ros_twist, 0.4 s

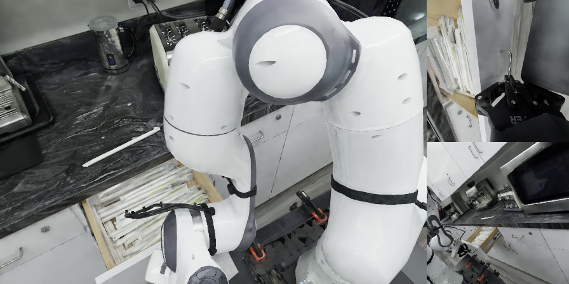R 229 289 -126, 49 2 -87, -87 -3 -49, 8. Camera -66 347 702, 56 -33 -76, -50 -86 0

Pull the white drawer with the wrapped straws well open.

twist: {linear: {x: -0.008, y: 0.000, z: 0.009}, angular: {x: 0.00, y: -0.02, z: 0.00}}
gripper: {position: 0.018}
